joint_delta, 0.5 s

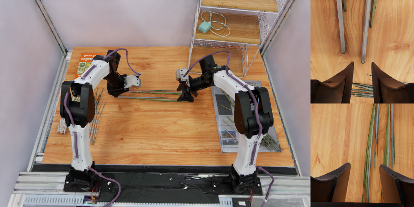R joints 15 114 84 -40 -55 -70, 390 -79 92, -1 84 -54, 100 6 7, 46. L joints -10 124 100 -61 12 77, 427 227 41, 6 -23 -97, -100 -5 -5, 23. Camera -168 8 960, 50 2 -86, 2 -100 -2

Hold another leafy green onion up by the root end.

R511520526485484485501 L495532539473518539501
